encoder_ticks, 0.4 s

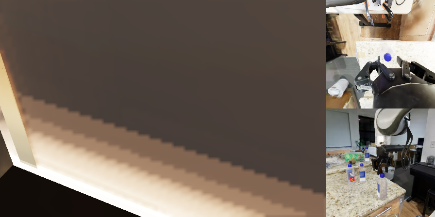R joints 14 -22 6 -148 3 126 19, 376 142 191, -1 -1 -100, 0 100 -1, 64. Camera 129 945 849, 31 -68 -66, -91 -41 0
2212,1800,2115,359,2083,3487,2269,64

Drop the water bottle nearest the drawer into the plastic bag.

2211,1828,2115,337,2082,3544,2268,64
